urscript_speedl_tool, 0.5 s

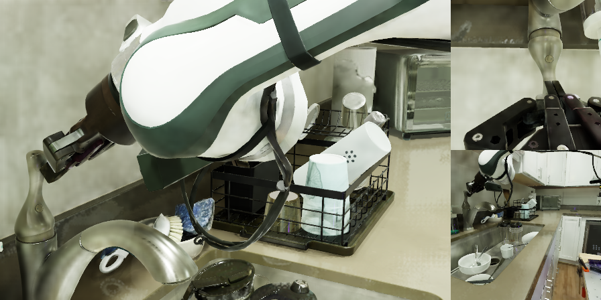R -203 186 639, -70 62 35, -44 0 -90, 4. Camera 416, 0 25 97, 100 0 0

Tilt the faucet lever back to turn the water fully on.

speedl(in_tool([0.044, 0.005, -0.133, 0.00, 0.00, 0.00]), a=5)
rq_move(53)
